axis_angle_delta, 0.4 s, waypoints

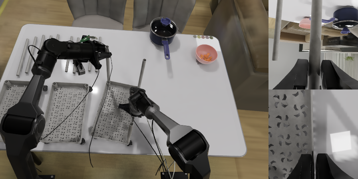R 342 -57 58, 12 -1 -99, -14 -99 0, 2. L 499 85 297, 42 -77 -47, 88 48 0, 13. Camera -3 -2 919, 48 -4 -88, 5 -100 8

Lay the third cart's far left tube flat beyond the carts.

right position: -0.2 -0.4 -0.3; rotation: -0.56 0.83 0.08 1.3; gripper: 0.0
left position: 2.0 2.2 -1.2; rotation: 0.68 -0.70 -0.23 16.6; gripper: 0.0
